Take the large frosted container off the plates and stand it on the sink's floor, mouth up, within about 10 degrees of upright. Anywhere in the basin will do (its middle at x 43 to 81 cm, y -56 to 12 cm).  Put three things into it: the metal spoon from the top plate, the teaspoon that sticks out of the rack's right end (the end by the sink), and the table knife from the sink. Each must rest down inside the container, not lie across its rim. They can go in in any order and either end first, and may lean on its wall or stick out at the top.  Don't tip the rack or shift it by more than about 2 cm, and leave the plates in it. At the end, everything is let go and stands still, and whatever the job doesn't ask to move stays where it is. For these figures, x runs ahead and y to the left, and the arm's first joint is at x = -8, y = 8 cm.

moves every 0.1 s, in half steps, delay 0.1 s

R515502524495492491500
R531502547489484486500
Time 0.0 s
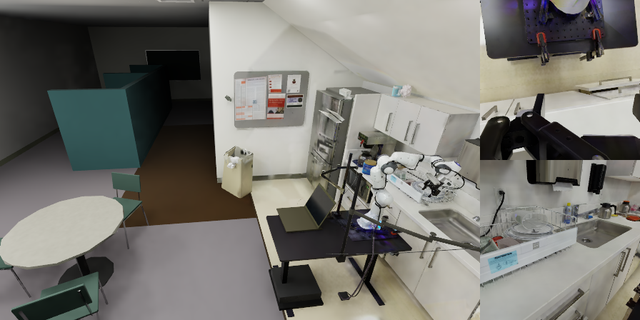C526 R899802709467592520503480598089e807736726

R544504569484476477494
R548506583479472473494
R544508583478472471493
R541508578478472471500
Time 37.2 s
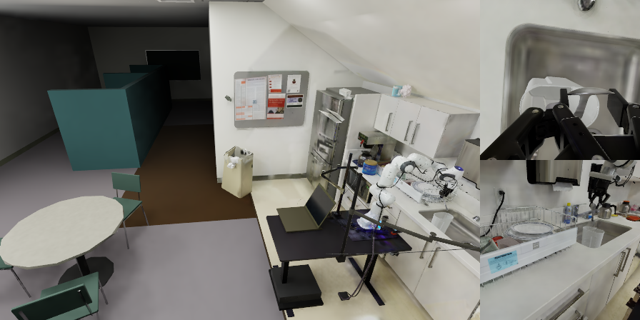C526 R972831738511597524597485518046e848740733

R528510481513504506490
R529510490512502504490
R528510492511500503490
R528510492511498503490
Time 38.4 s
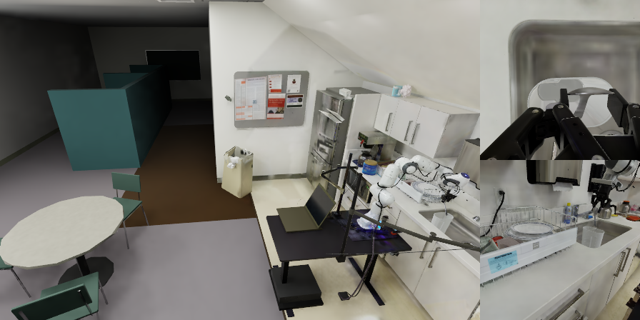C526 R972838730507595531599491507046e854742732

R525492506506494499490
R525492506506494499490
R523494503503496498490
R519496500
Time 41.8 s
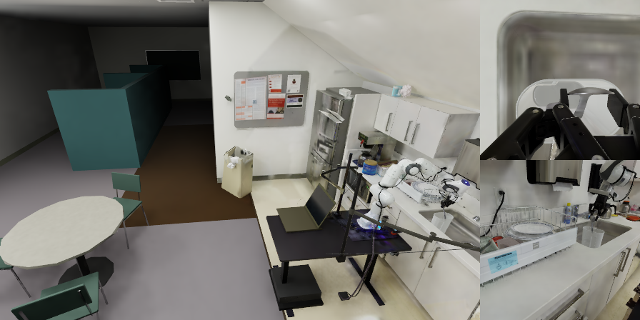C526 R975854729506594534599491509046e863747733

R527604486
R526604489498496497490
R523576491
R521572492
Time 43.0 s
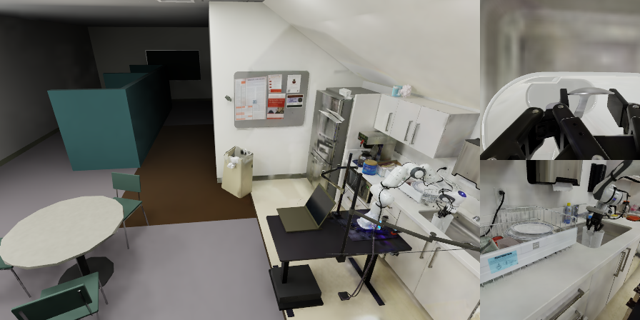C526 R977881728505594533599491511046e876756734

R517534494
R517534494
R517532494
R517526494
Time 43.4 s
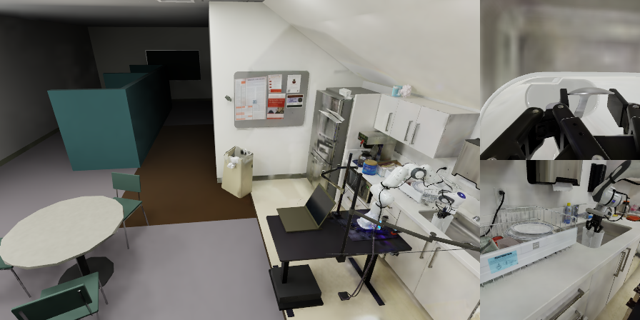C526 R977884728505594533599491511046e877757734

R517522494
R517516494
R519514493
R519512493502500496514
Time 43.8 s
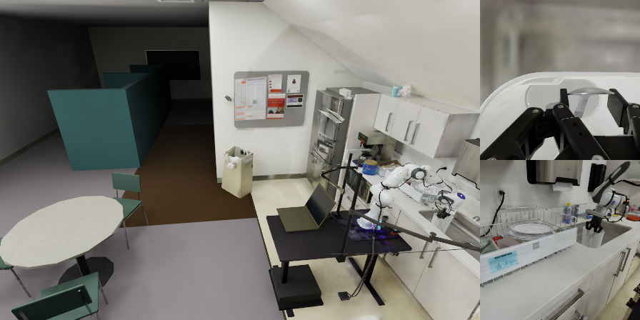C526 R977885728505594533599491511046e878758734

R519512493502500496510
R516512492501500497510
R513510494
R509506499
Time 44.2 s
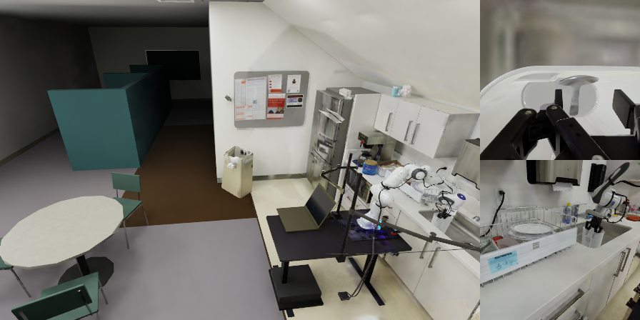C526 R979886727506594533599490510056e879759734

R505502501
R502500503
hold
hold
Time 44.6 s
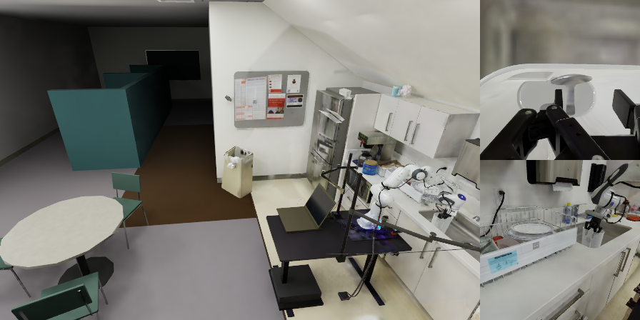C526 R980887727506594533599490511056e879760734

hold
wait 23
R499452498
R501402497
R498358504503500501500
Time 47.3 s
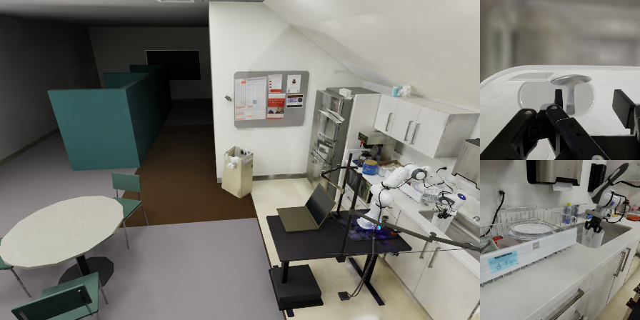C526 R980883727507594533599489510056e877757734

R492332510
R490356534514504503500
R491390555522510505500
R492444575530514507500
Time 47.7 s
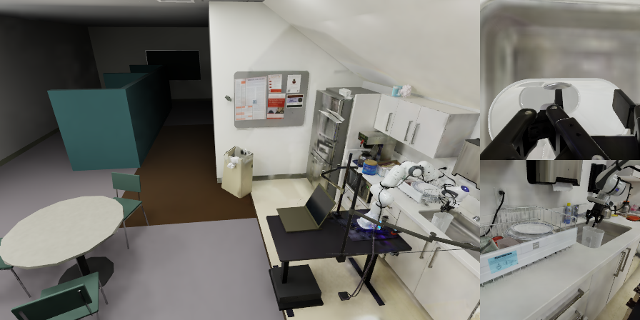C526 R980860731509592539599487507056e869751733

R496484589536518509500
R497510595538520509500
R498520597538520509500
R500526596538518509500
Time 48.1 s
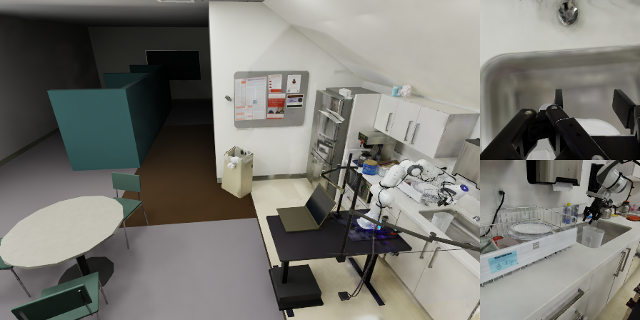C526 R979857746512583554599490494056e867749734

R504528591537518508500
R506536587536518506500
R507540585534516505500
R510546574527512502500
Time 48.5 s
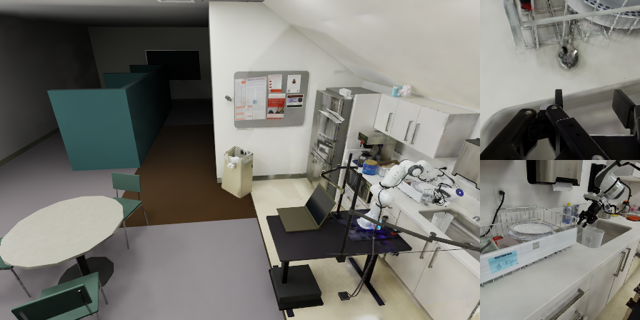C526 R978861761514572568598497483056e869750735

R511548561521508499500
R513546548515506498500
R515534528510504497500
R515530521507502496500
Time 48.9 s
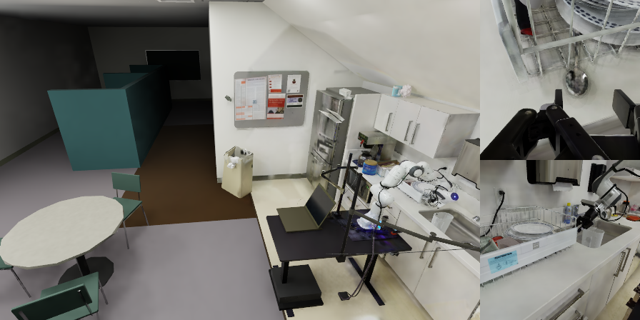C526 R977867770516566574598501478056e871753736

R517526516504502495500
R517524516504502495500
R515524517504502495500
R514524515504500495500
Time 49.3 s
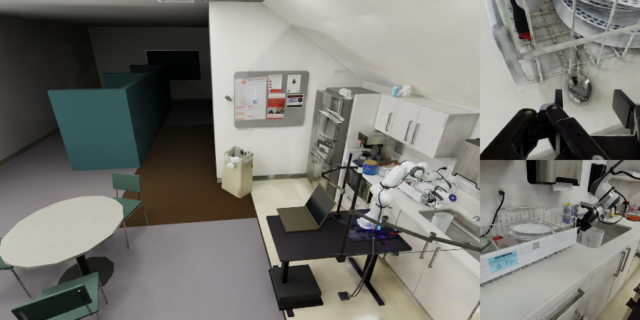C526 R978869773518564575597501476056e873754736

R513524513504500495500
R514524512504500495500
R514524512504500495500
R514520508
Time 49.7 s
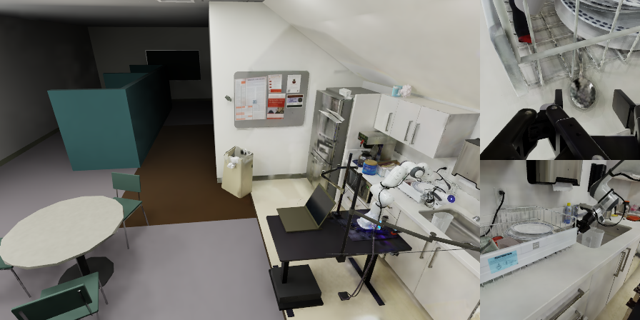C526 R977871775518562576597502475056e874755737

R515516502
R516512500
R518508499
R518508499
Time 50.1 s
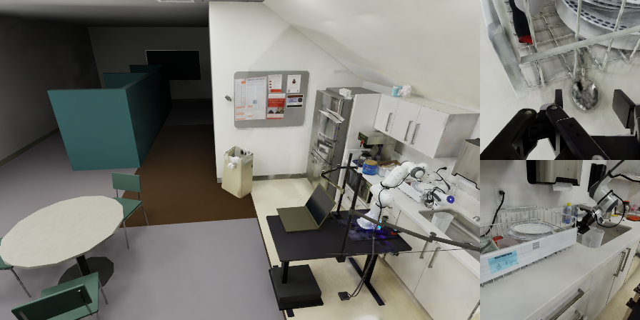C526 R977872776518562576597502475056e874755737

R518508499
R516508500
R513506499
R512504500
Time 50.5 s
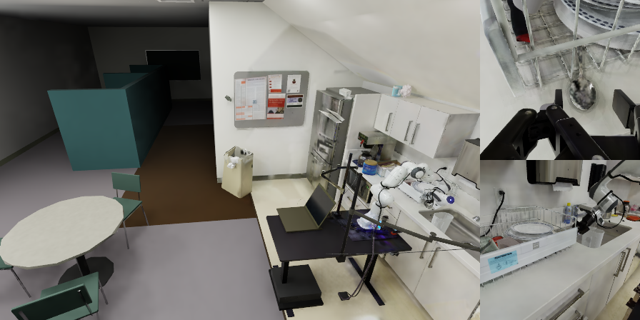C526 R978873775519561577597501476056e875756736

R507502500
R504500502
hold
hold
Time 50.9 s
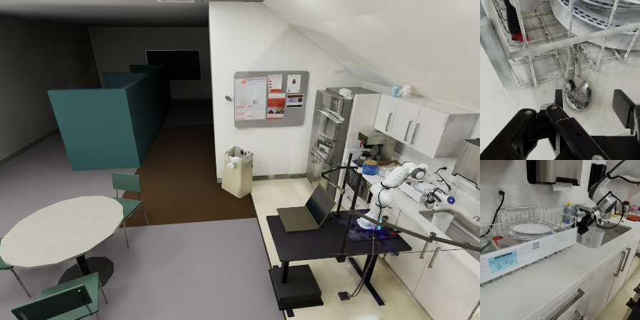C526 R980873776519561577597500476056e876757736

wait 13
R498514513500498500500
R500528523500496500500
R501534528
R505540527500494500500
R510540524499494498500
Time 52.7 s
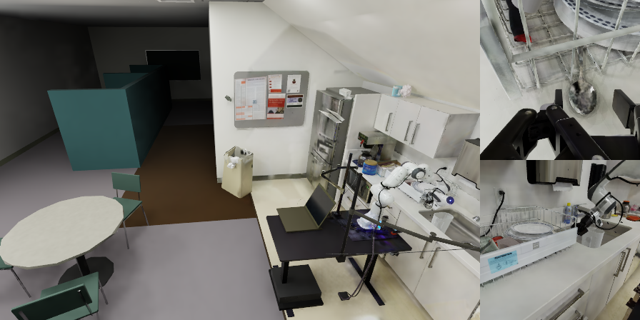C526 R979875778518561577597501477056e877757737

R515536521499494498500
R518532517498494497500
R518528515
R517526513
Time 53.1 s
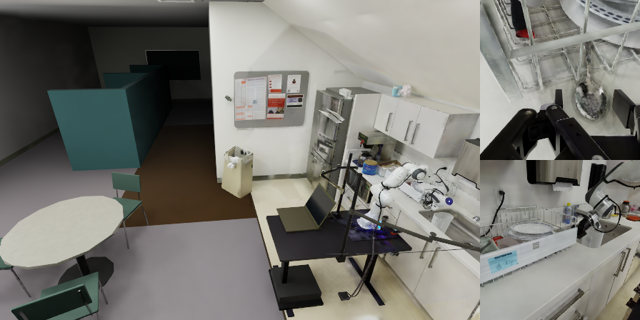C526 R978880781515562577598502479056e879760738

R516526511
R515526510
R516524507
R515518505
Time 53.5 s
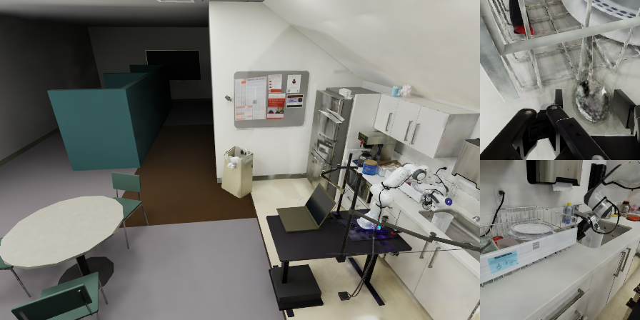C526 R979882782515562577598501480056e880761739

R515512505
R514510503
R514508503
R514508503
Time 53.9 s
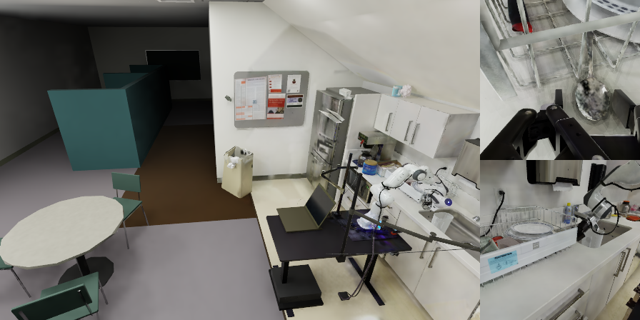C526 R979883782515562577598501480056e881762739

R511508503
R508506502502498499460
R504504502502500499460
R503500501500500500460
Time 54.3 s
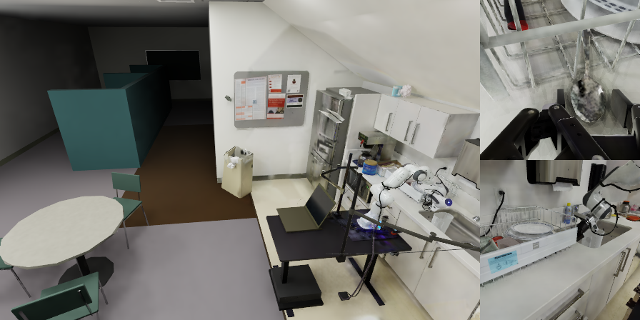C526 R980884783516562577598500480047e882763739

R497502499500500500460
R496502498501500502465
R496502498501500502465
R496502498501500502465
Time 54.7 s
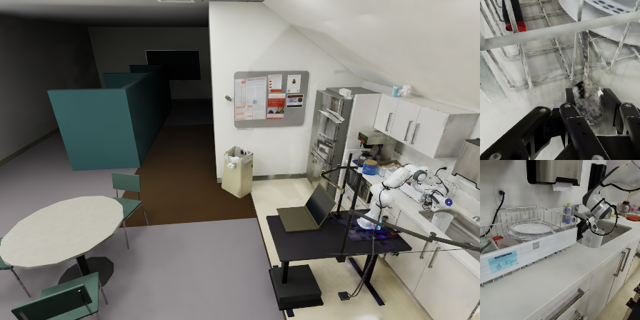C526 R981884783516561577598500480035e882763739

R496502498
R496502498
R496502498
R496502498
R496502498
R496502498
R497502499
R497502499
R497502499
R497502499
R497502499
R497502499
R493496485497500502490
R491492473
R487488456492500502490
R484486439489500502490
R481480423485500502490
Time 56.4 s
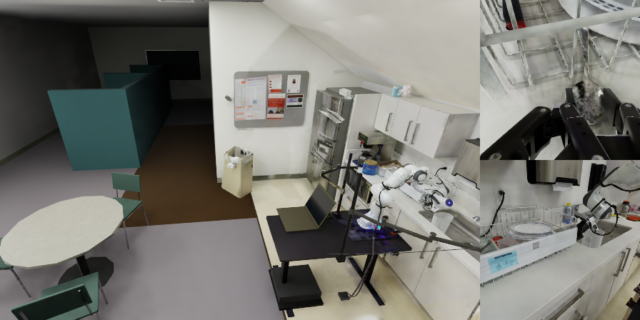C526 R981884781515562577598500480035e882763738

R476476414483500503490
R472464404477500505490
R468452405474500507490
R468438412469500507490
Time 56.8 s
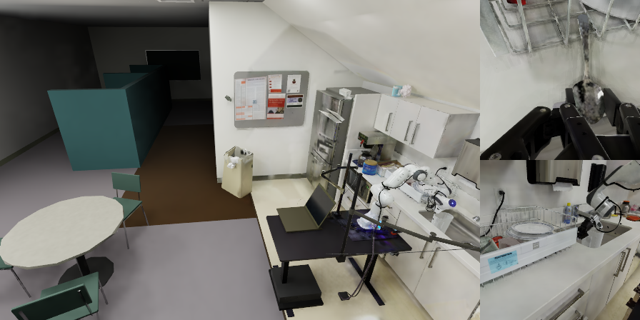C526 R979883767514569571598500481035e880761736

R470426420468502505490
R474414427465500505490
R477404432460498503490
R484388442454492502490
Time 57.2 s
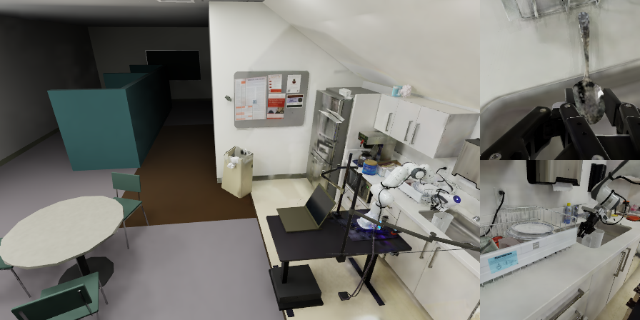C526 R976876753509580560598502483035e874755735

R490374452451488500490
R495364461448484499490
R501360464448482499490
R503364458449482501490
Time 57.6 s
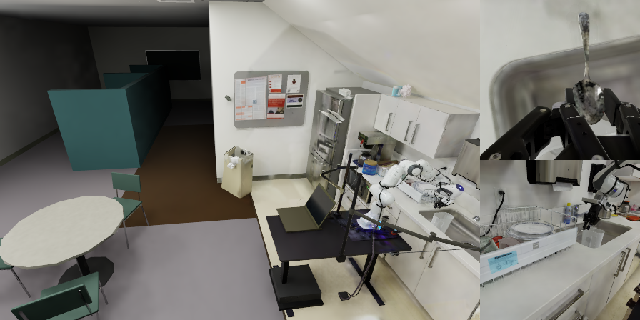C526 R975863745504591540599500490035e867749736

R503372451449482501490
R502386442449484501490
R502396438450484502490
R503408432452486501490
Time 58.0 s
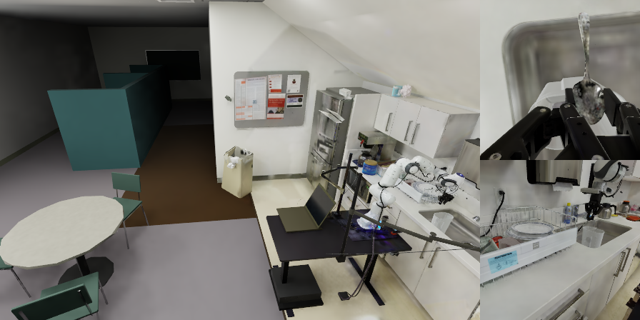C526 R975847735499599512600501502035e861746738

R503416428452486501490
R503426428453488500490
R501436436458490500490
R502444450464492499490
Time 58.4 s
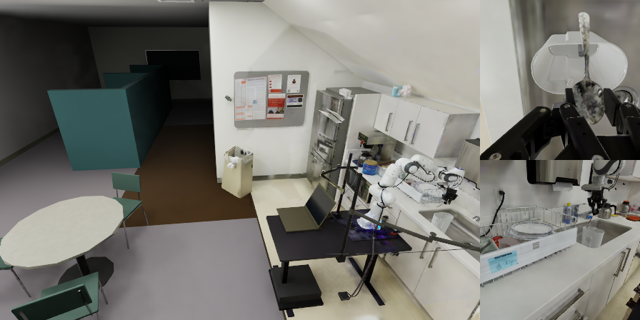C526 R975839723497599488600504508035e860745739

R502454468476494498490
R503466477482496497490
R503476482485498498490
R504482484486498497490
